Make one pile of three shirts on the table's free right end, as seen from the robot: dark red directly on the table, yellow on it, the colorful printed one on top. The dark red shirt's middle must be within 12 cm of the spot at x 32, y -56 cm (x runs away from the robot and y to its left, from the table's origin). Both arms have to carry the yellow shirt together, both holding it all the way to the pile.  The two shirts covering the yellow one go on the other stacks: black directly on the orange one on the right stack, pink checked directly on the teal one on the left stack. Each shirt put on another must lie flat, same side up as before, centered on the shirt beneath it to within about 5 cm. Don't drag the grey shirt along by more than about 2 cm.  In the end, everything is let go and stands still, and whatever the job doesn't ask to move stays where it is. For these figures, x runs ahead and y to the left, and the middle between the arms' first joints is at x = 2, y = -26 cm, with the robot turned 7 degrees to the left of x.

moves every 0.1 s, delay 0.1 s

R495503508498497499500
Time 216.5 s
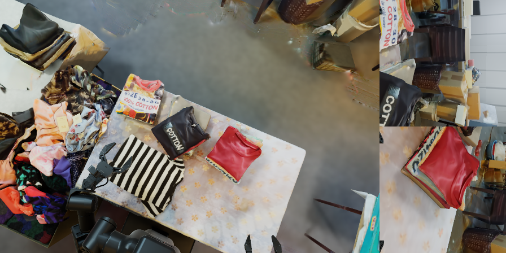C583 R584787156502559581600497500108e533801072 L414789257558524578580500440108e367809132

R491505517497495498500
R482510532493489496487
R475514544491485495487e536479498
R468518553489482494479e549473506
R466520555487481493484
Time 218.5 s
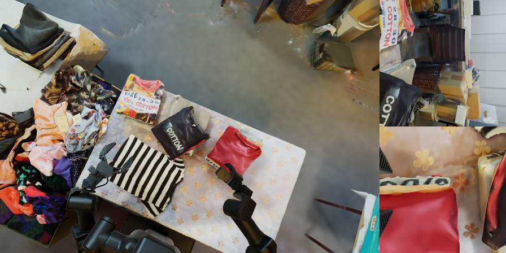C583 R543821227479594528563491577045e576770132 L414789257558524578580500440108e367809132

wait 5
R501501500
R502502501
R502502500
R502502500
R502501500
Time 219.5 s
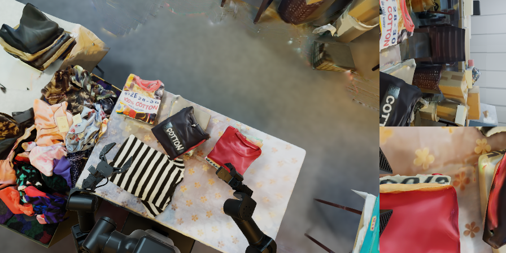C583 R544822228479593528563491577045e576770132 L414789257558524578580500440108e367809132

R503501500
R503502500
R502502500
R502502500
R501502500
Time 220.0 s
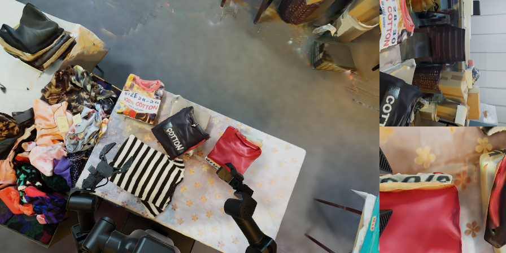C583 R544823228478593528563491578045e576770132 L414789257558524578580500440108e367809132

R501502499
R501502500
R501503500
R501503500
R500503499
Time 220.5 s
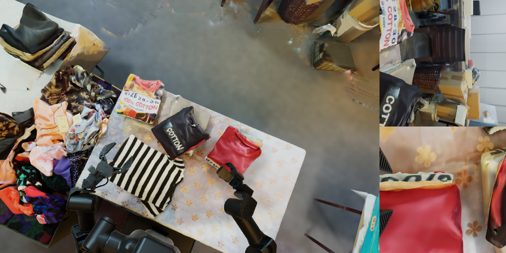C583 R545824228479593528563491577045e576770132 L414789257558524578580500440108e367809132

R500502500
R500502500
R500503500
R500503500
R500503500
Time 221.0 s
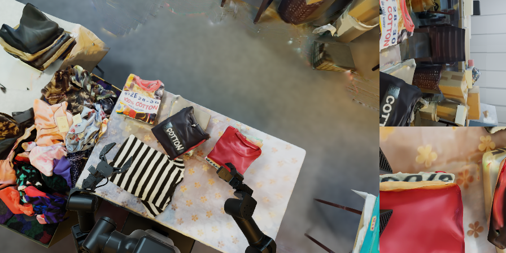C583 R545825228479593528563491577045e576771132 L414789257558524578580500440108e367809132

R500503500
R500503500
hold
R500502500
R500502500
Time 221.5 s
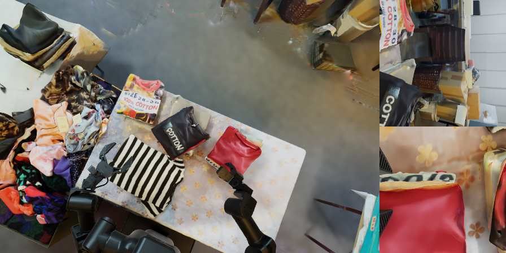C583 R545826228479593528563491577045e576771131 L414789257558524578580500440108e367809132

R500503500
R500503500
R500503500
R500500500
hold
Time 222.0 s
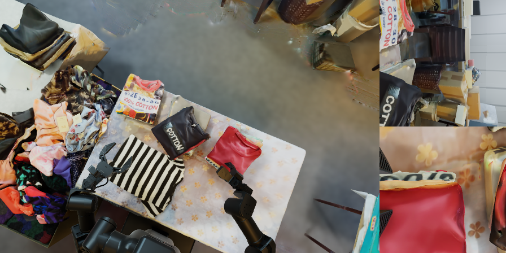C583 R545827229479593529563490577045e576772131 L414789257558524578580500440108e367809132

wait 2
R500501500500500500460
R500502500500500500460
R499502499500500500465
R500503499500500500483
R500502499500500500491
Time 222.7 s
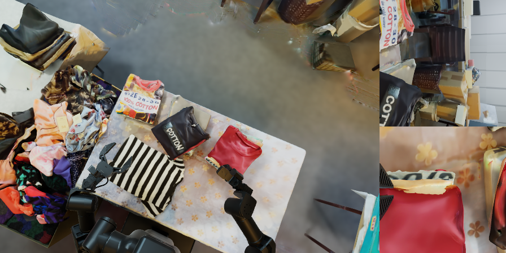C583 R545827229479593529563490577009e576772131 L414789257558524578580500440108e367809132

R500502499500500500491
R500502499500500500491
hold
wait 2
R500492500
R500483500499500501491
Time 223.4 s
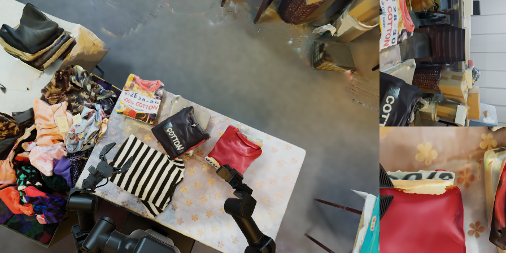C583 R545827229479593529563490577009e576771131 L414789257558524578580500440108e367809132

R500466500498499501491
R502454500
R508450490499497501491
R512453476497494502491
R521461462495491502491
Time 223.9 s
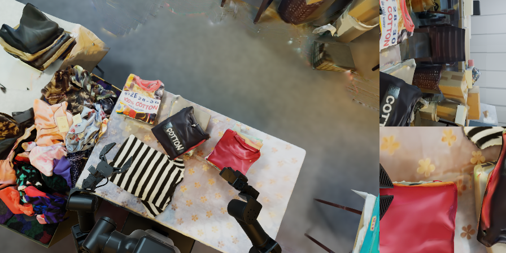C583 R545812225475594524561496579009e578763133 L414789257558524578580500440108e367809132

R525467452495488503491
R528472447495488503491
R529474445494488503491
R525482443494489503491
R522488443494491502491
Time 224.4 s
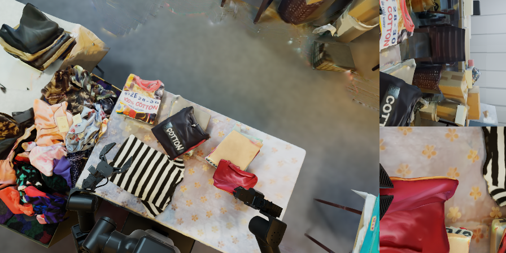C583 R557795197465593504539511592009e583748110 L414789257558524578580500440108e367809132

R514501440494494502491
R507510440495496502491
R500521438494498501491
R496528438493500501491
R493533439492500502491
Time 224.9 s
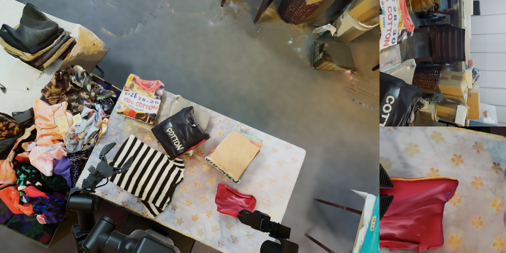C583 R562799167461592493530520593009e578733086 L414789257558524578580500440108e367809132

R492536442493500502491e478466474
R490543449492500503491e487476489
R490549453489500503491
R490550467490500504491
R491547477491500504491
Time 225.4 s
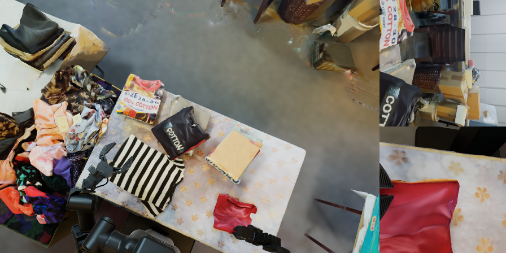C583 R558820142458589480529534589009e572723077 L414789257558524578580500440108e367809132

R494541488495500502491
R496535493497500501491
R499525497
R499518499
R500509500500500500521
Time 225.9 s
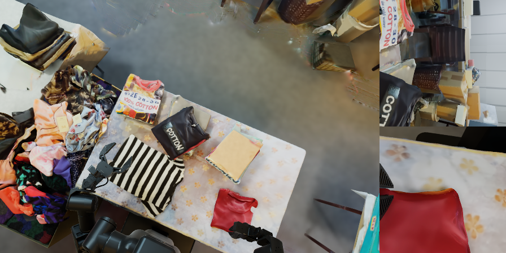C583 R556838137456586474528541587009e577730082 L414789257558524578580500440108e367809132

R500503500500500500521
R500500500500499500517
R500500500500499500507
hold
hold
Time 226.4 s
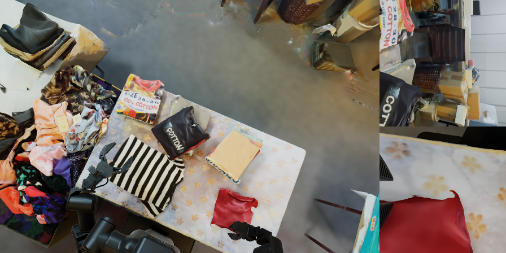C583 R556839137456586474528541587028e577731083 L414789257558524578580500440108e367809132

hold
hold
hold
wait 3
R500493500500500500505 L500501502499503505494
R500485500500500500505 L501503503498506509494
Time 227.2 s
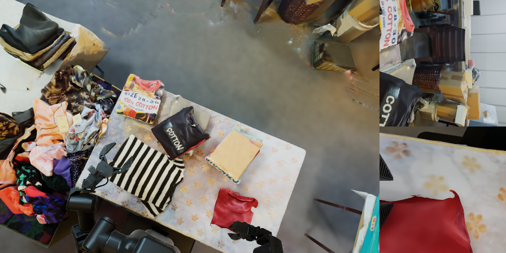C583 R556839137456586473528541587029e577730083 L414789257559525577579500439108e364807135

R501473503501499499511 L500503507497511517484
R502465505502498499508 L500505509495515523486e440464555
R510465515507491494510 L499504512495517527476e439447566
R516469524511485489506 L499508512494519530482
R519474532514480486500 L499509513494520531474
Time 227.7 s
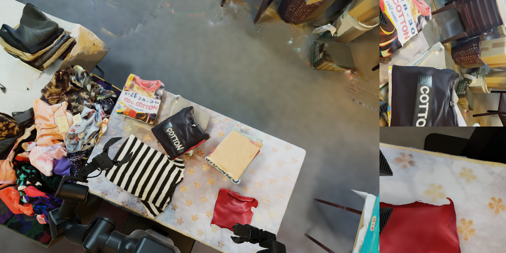C583 R559825140463589474521535591041e574725079 L415792260561554558557521420085e341790159

R521478535515477484500 L498510513494519531482
R520481535514477485500 L499513516494518530477
R519482535514477485500 L500514520494518529484
R520482535515477485500e499494502 L501522532493517527484
R520481535515476485500e498492501 L501529544494516526490
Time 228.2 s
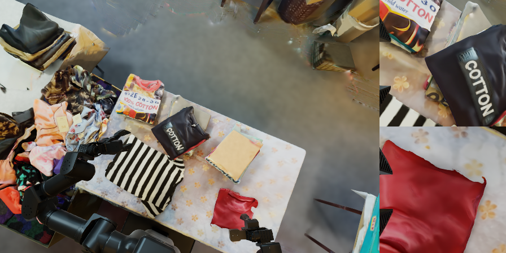C583 R571815158498600492487508599043e574725079 L415797269537587532510530405053e335752192

R521483531513478485500 L499535553495512523494
R520484531513480486500 L500537557495510519500
R517485528511482488500 L500538552496508515500
R515486524510484489500 L499538545497506513500
R512489521509487491500 L497538529497503509500
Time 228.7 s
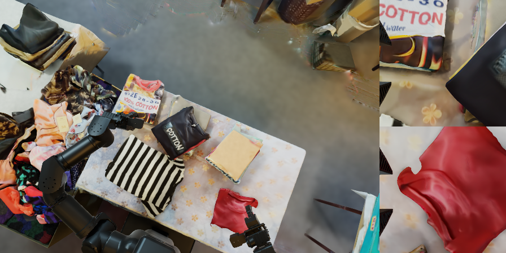C583 R580807174521596519449494586043e573723079 L417813296511598519479521405045e359730218

R511490516507489493500 L497537516498501505500
R508492512505492495500 L497529506
R506494509504495496500 L500521501
R503496505502498498500 L500510500
L501504500
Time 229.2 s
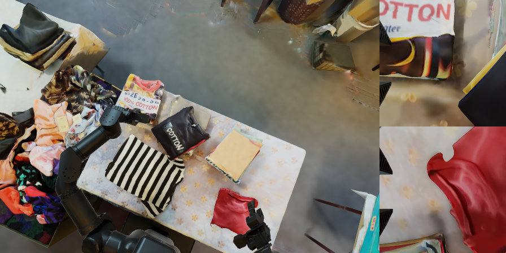C583 R584804181526591533436491576043e573723078 L416827302504598517475517405045e370734225

L501500500
hold
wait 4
L499502499
L498505499
L497505498
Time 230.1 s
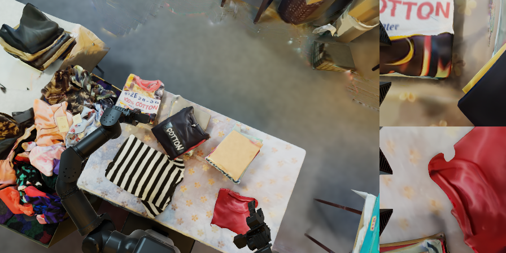C583 R585803181527591533436491576043e573723078 L416828302505598517475518405045e370735226

L498507499
L499508500
L499506500
L500506501
L500507501
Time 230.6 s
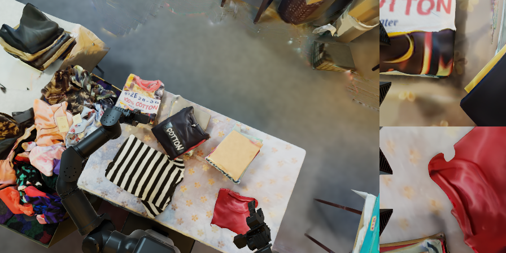C583 R585803181527591533436491576043e573723078 L416831302505598517475518405045e370736226

L500507500
L500500500
L500500500500500500500
hold
hold
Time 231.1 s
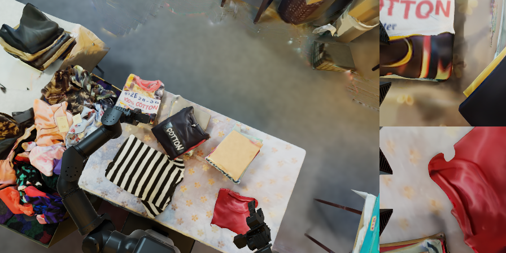C583 R585803181527591533436491576043e573723078 L416831303505598517475518405045e371736226

L500501500500500500460
L500502500500500500460
L499504498499500500465
L498504498499500501483
L498504499500500501491
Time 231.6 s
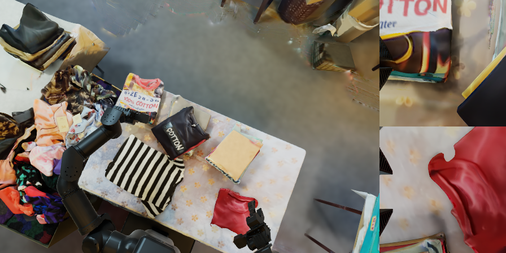C583 R585803181527591533436491576043e573723078 L417830303506598518475519405009e371736226

L498504499500500501491
L498503499500500500491
L498503499
L498503499
L498503499
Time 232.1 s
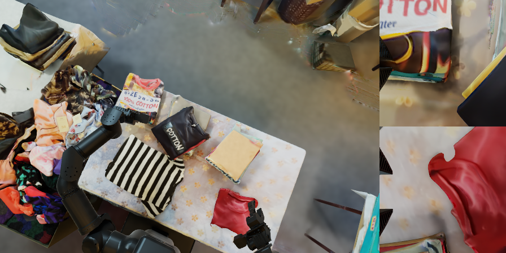C583 R585803181527591533436491576043e573723078 L417831303506598518476519405009e371736226

L498503499
L498503499
L498493498496500502491
L497484496493500503491
L498464497490499503491
L498449496486499504491
L495447488485495504491
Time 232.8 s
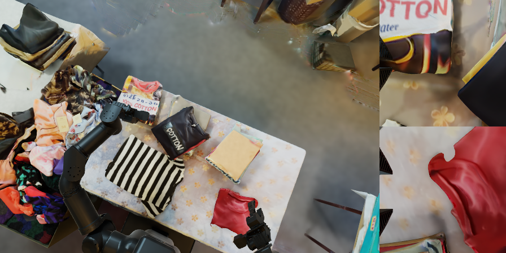C583 R585803181527591533436491576043e573723078 L415822299501600503475503403009e374733227

L490453478485491503491
L483463462484486502491
L479469451483482502491
L480477441483481501491
L483481439484480500491
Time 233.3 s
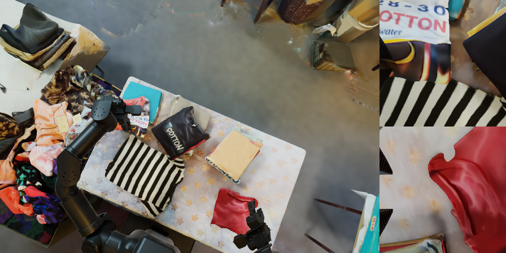C583 R585803181527591533436491576043e573723078 L409803282500596473495473404009e375726225

L490487435484479498491
L496492434484479497491e465492476
L503498432484479495491e465499475
L505502434486478495491
L517504437488480495491
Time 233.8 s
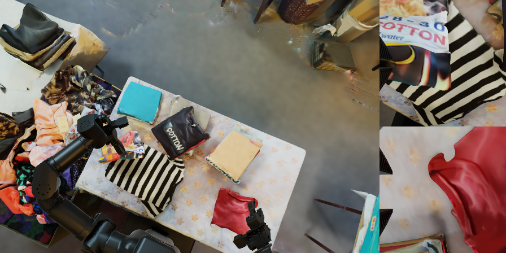C583 R585803181527591533436491576043e573723078 L406798244524582447533442425009e355724213

L528503441491482496491
L540501450495485497491
L548501457496486497491
L560501459497485498491
L571502455497482498491e495492492
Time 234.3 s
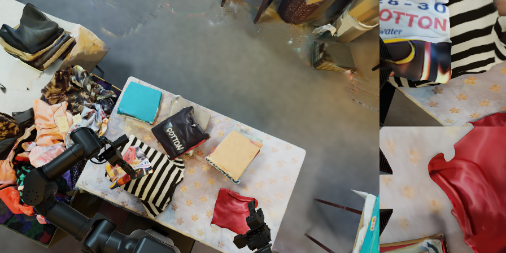C583 R585803181527591533436491576043e573723078 L421801220543573447546432443009e344734206

L580503454498481499491e498488495
L583507453497481501491e504485500
L577514455496484503491
L561519458497492503491
L556522465499496501491
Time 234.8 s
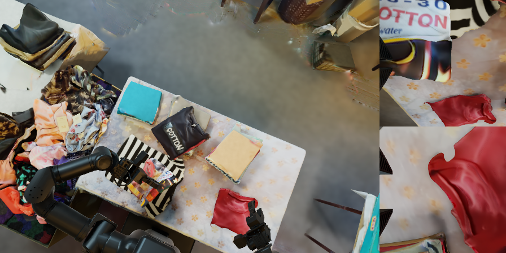C583 R585803181527591533436491576043e573723078 L458805202557571458557429458009e349728209

L555523468500497501491
L551530468
L547536468499500500491
L535542473
L525544477
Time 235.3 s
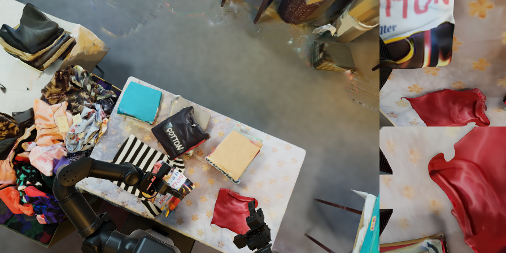C583 R585803181527591533436491576043e573723078 L483818190558572462560430461009e373725224

L515541486e528534514
L510535490e519532509
L507527495
L504520497
L501511498500500500521
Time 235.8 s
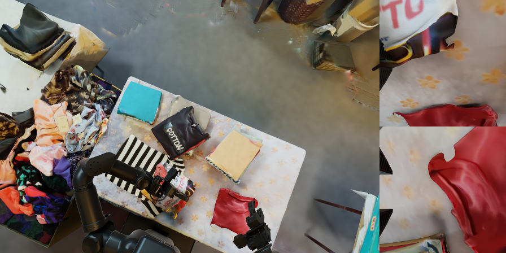C583 R585803181527591533436491576043e573723078 L492837183558571460559430461009e388739231

L499505499500500500521
L499501500500500500517
L498503501500500501508
L498504502
L498504502
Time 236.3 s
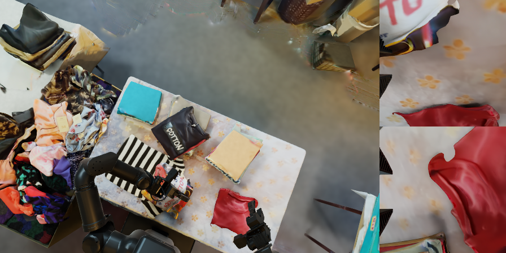C583 R585803181527591533436491576043e573723078 L493838182559570460558428461027e389740232

L497504502
L497504502
L497504502
L497504502
L497504502
L497504502
L497504502
L497504502
L497504502
L497504502
R497501503 L498495502501499502506
R494501506 L498485502501499502506
